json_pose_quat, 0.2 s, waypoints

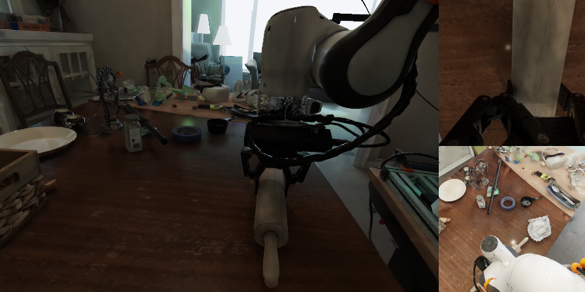R 433 76 32, -5 -1 -100, 100 4 -5, 58. Camera 459 529 326, 19 -89 -41, -97 -23 6
{"arm": {"position": [0.433, 0.076, 0.032], "rotation": [0.012, -0.692, -0.721, 0.021], "gripper": 0.058}}

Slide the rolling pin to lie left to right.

{"arm": {"position": [0.416, 0.075, 0.026], "rotation": [0.001, -0.711, -0.703, 0.006], "gripper": 0.018}}
